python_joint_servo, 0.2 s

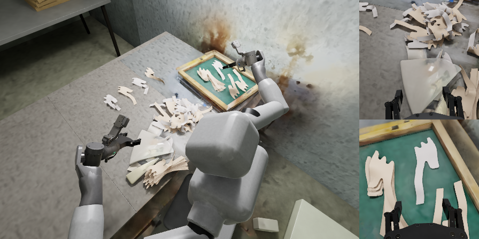R joints -46 56 70 -76 51 60 13, 239 -810 171, 51 -43 -75, -63 -78 1, 72. L joints -96 43 92 -94 -66 38 -44, 445 -3 247, 6 -71 -71, -100 -9 0, 72. Camera 48 234 1023, 27 -48 -84, -87 -49 0
right.servo_j([-0.802, 0.973, 1.217, -1.326, 0.899, 1.048, 0.235])
right.gripper.move(0.072)
left.servo_j([-1.671, 0.748, 1.611, -1.646, -1.146, 0.656, -0.767])
left.gripper.move(0.072)

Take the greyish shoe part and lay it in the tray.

finish()
